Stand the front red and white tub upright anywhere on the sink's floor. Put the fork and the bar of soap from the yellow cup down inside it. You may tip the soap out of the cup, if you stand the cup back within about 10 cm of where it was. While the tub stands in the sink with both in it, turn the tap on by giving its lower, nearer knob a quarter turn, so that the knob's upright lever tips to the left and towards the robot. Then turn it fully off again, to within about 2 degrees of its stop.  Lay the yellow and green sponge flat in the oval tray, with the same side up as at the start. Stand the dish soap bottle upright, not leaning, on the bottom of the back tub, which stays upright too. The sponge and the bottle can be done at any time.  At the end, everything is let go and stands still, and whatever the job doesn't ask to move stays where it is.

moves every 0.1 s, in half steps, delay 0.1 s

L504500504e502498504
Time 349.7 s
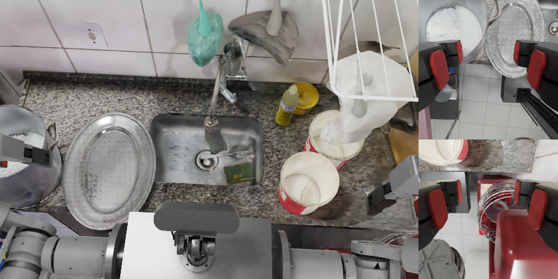C564 R620740323502600498600498495106e648673282 L370741358503596527600499494106e329688315

L519504517498506500500e509494513
L538508536496514500500e518490527
L557514555494520502500e527488542
L575522572494524500500e535488556
L591534585496530500500e542494568
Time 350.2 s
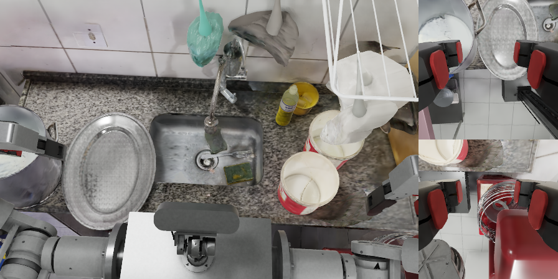C564 R620740323502600498600498495106e648673282 L380742367507597525598498482106e334686322

L608550598496536500500e551502579
L625566607496542500500e562512590
L639586610496546498500e570526598
L649608605498550498500e576542600
L660626596500552496500e580560597
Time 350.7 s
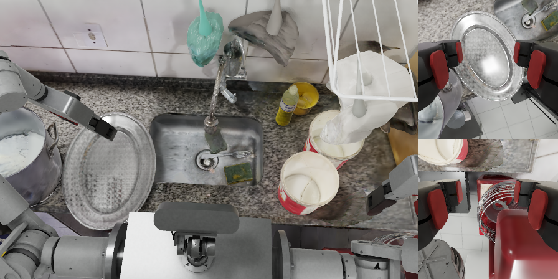C564 R620740323502600498600498495106e648673282 L413758395517597519585496447106e349690344

L671644582500556494500e586576593
L678656563502558492500e587594585
L685666539505556488500e588608571
L685668513505556486500e586616555
L684662491505554486500e589618541
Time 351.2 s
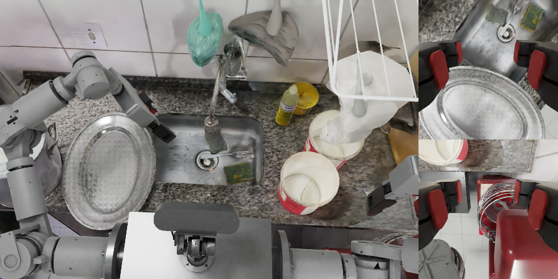C564 R620740323502600498600498495106e648673282 L460796413533594510546493412106e370712365

L680650469507550484500e586618523
L669636450509546481500e575616507
L657618438509542479500e566608496
L640600431507536482500e559596486
L620580433507528484500e553580483
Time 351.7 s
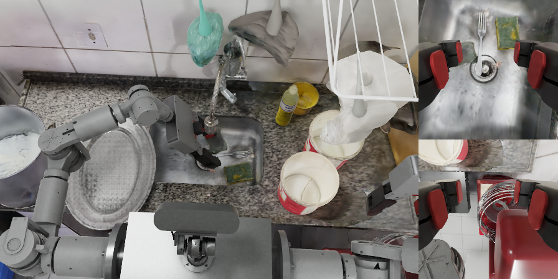C564 R620740323502600498600498495106e648673282 L505830404550586499504497400106e390740369

L597558440507522486500e539564482
L567542452505518490500e529546484
L538526470502510494500e519526489
L513512485e508512496
L504506492
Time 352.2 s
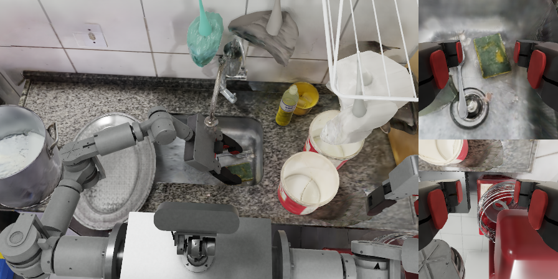C564 R620740323502600498600498495106e648673282 L524841393559581495488502401106e399753366

L500506494
L500506496
L500504496
L500504494
L500504496
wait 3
L502508498
L504516496
L504518496
L504516496
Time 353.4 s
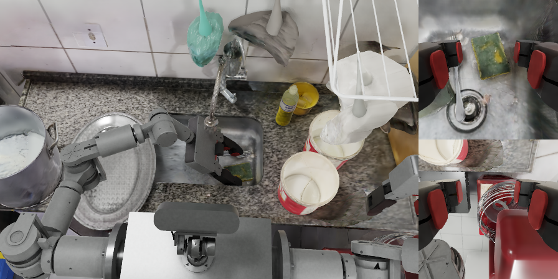C564 R620740323502600498600498495106e648673282 L525844392559581495488502401106e400755365

L504514496
L504512496
L504510498
L504510498
L502506498
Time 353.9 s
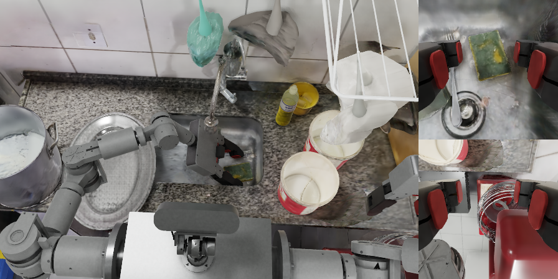C564 R620740323502600498600498495106e648673282 L526847391559581495488502401106e400757365

L500506500
L500508500
L500508500
L500506500
L500506500
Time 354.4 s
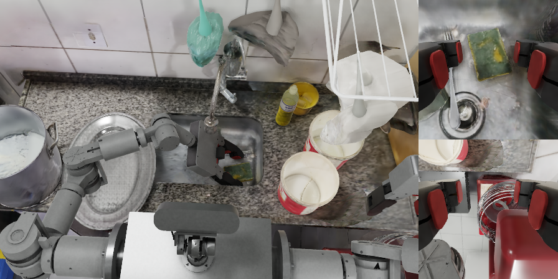C564 R620740323502600498600498495106e648673282 L526849391559581495488502401106e401757364

L500506500
L500504500
L500504500
L500506500
L500506500e500492504
